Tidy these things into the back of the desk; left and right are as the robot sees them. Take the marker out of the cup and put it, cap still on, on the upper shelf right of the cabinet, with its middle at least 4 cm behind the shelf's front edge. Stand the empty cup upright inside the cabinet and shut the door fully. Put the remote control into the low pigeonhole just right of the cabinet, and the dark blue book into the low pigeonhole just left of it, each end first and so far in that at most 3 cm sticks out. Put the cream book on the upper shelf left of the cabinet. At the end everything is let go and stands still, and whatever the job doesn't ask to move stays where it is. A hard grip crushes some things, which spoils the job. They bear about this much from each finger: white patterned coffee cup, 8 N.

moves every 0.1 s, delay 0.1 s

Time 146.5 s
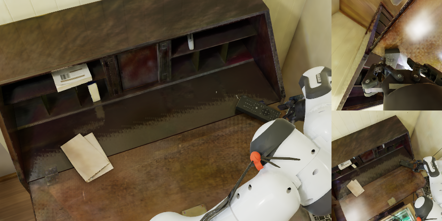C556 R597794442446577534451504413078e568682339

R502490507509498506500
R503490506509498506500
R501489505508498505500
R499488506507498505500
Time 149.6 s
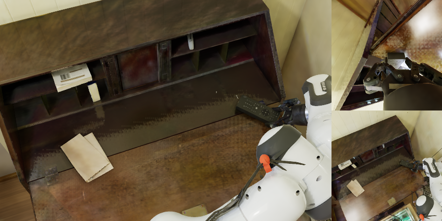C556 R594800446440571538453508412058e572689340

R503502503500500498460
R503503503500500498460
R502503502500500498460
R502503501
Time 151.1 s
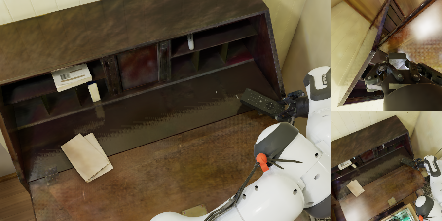C556 R598792449445573540454513412058e570686340

R489487488497500504490
R489487488497500504490
R491487489497500504490
R495489492498500503490
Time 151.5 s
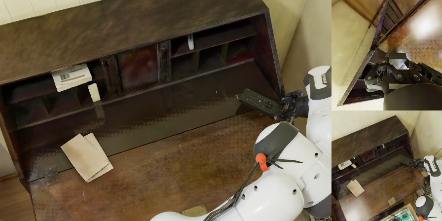C556 R596791447442572538454509412058e570684339

R497492495
R499497498
hold
R499502501
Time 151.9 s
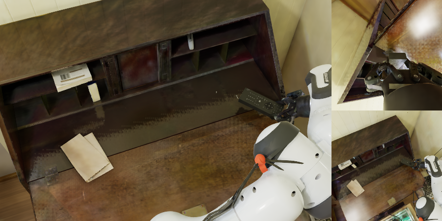C556 R595789446442572537453508412058e569683338

R500502502
R501501503
R502501503
R502501503
R502501503
R502501503
R502501503
R502501503
R502501503
R502501503
R502501503
R501501503
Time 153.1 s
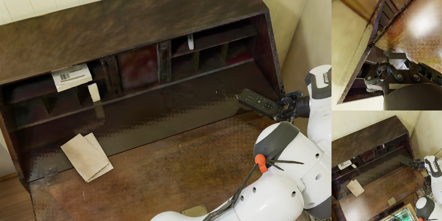C556 R595789446442572538453508412058e569683338

R501502502
R500501502
hold
hold
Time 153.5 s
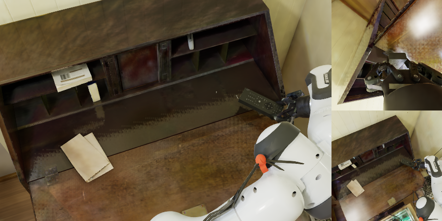C556 R595789446441572538453508412058e569683338

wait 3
R486500505499505499490
R472500510498510499490
R458501511496514499490
R462500503494511498490
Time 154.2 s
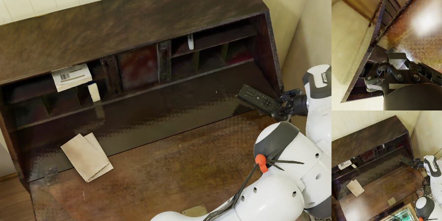C556 R591790452444570544447510416058e568682339

R459497499493511498490
R459494498493513497490
R456494499492516498490
R465495494493512498490
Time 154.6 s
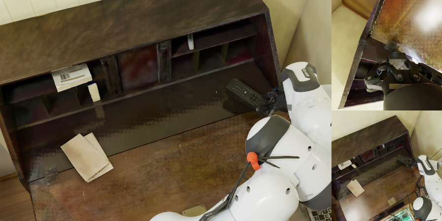C556 R580790457449572548437507423058e564677340

R462495492493512497490
R461495492493514497490
R456495494492516497490
R465496491493512497490
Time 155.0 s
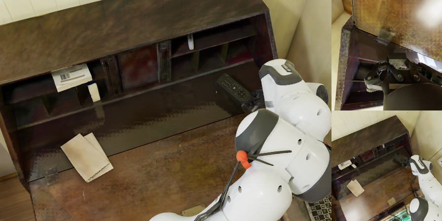C556 R567790460457574551426504432058e557671342

R463495490493512497490
R462495489493514497490
R458495489493516497490
R466495487494512497490
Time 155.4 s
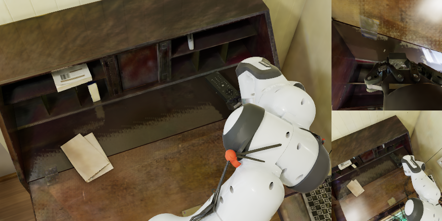C556 R557790462463576553419502441058e552668343

R464494486494512497490
R464494485494513497490
R460494484493515497490
R468494485494511497490
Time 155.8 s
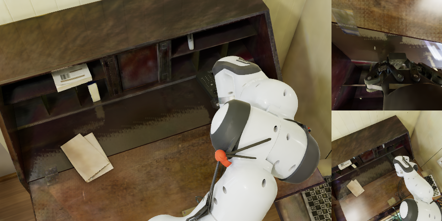C556 R545790462470578554413500452058e546665345

R466494489495511497490
R466495494496512497490
R464496498496513498490
R468500510498509498490
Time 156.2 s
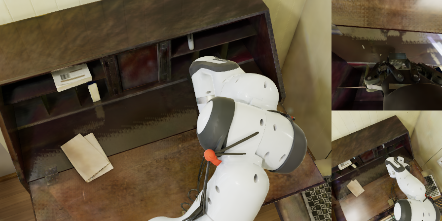C556 R534790463476581554408499461058e540664348

R474503521500506499490
R484506529501504499490
R490509538502503499490
R492511545502502499490
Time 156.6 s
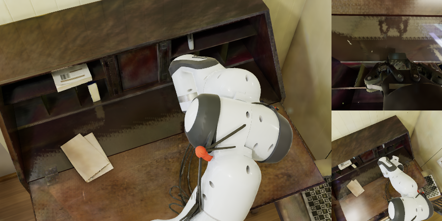C556 R524791470478580555406498465058e534667354

R494510542502502499490
R491509544
R489507546
R491505540501500499490
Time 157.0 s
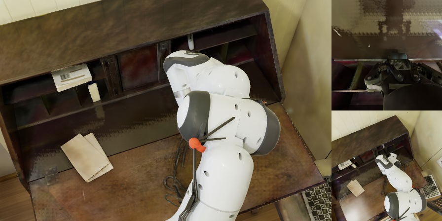C556 R522794482479580557406499467058e530673361

R490503538
R491503534
R493502530
R494502527501499500490
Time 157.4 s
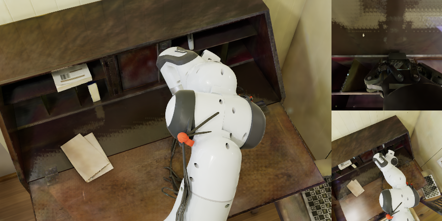C556 R519794490479579558406499467058e526677365

R496502521
R497504518
R499505514
R499505513
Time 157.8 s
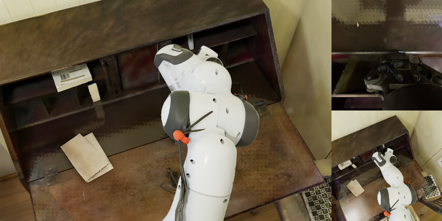C556 R517795495479578559406499467058e524681368

R498505512
R497504512
R497504512
R498503509
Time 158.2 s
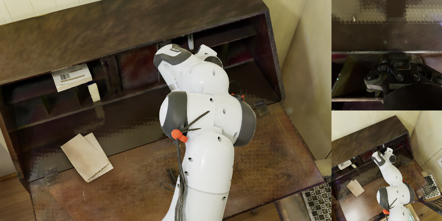C556 R516796498479578559406499467058e523683369

R499502506
R500501504
R501500502
hold
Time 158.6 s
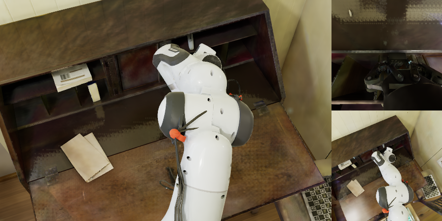C556 R516797499479578559406500467058e522685370

hold
hold
hold
R499501499500500500514
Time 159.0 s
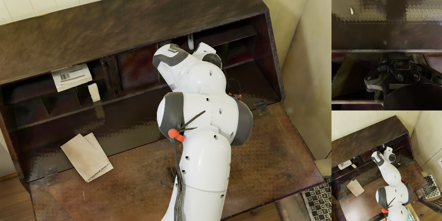C556 R516797500479579558406500466058e521685370

R499501499500500500513
R500501499500500500513
R500501499500500500507
hold
